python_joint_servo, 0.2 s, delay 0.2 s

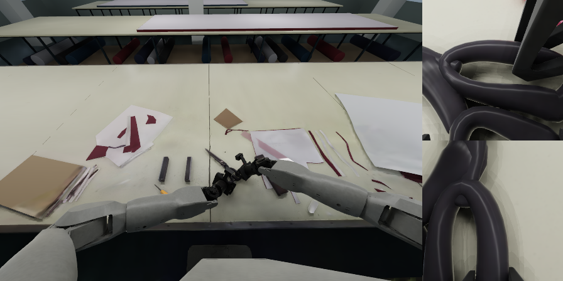R joints -39 -48 75 96 -69 -40 -2, 512 -96 16, 22 48 -85, 66 -72 -23, 18. L joints 36 39 -88 -101 59 10 -32, 476 -37 20, 64 -49 -59, -61 -79 -1, 72. Torso joints -147. Base. Head 0 51. Camera 158 60 772, 63 0 -78, 0 -100 0
right.servo_j([-0.673, -0.842, 1.306, 1.668, -1.211, -0.692, -0.035])
right.gripper.move(0.018)
left.servo_j([0.631, 0.682, -1.530, -1.767, 1.038, 0.181, -0.551])
left.gripper.move(0.072)
torso.move(-0.147)
base.move(0.000, 0.000, 0.000)
head.move(0.000, 0.892)

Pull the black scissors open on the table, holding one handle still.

right.servo_j([-0.673, -0.842, 1.302, 1.666, -1.211, -0.692, -0.035])
right.gripper.move(0.011)
left.servo_j([0.631, 0.681, -1.531, -1.771, 1.039, 0.181, -0.548])
left.gripper.move(0.055)
